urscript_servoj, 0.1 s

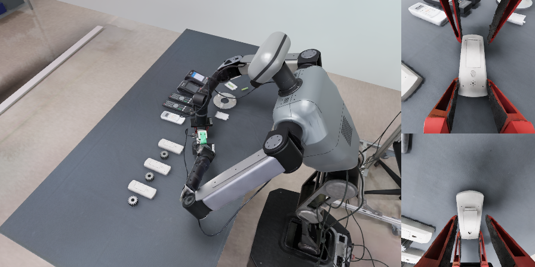R joints 20 166 -82 -22 -88 147, 405 -40 47, -1 0 -100, -87 -49 0, 44. L joints 0 145 -62 69 43 -36, 371 25 15, 36 -64 -68, -87 -49 -1, 49. Camera 25 835 1167, 26 -59 -76, -91 -40 0
servoj([0.3517, 2.8989, -1.4345, -0.3830, -1.5308, 2.5607]) # right
rq_move(142) # right
servoj([-0.0012, 2.5326, -1.0870, 1.2011, 0.7580, -0.6341]) # left
rq_move(131) # left

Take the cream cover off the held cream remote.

servoj([0.3468, 2.9032, -1.4399, -0.3917, -1.5307, 2.5603]) # right
rq_move(140) # right
rq_move(242) # left
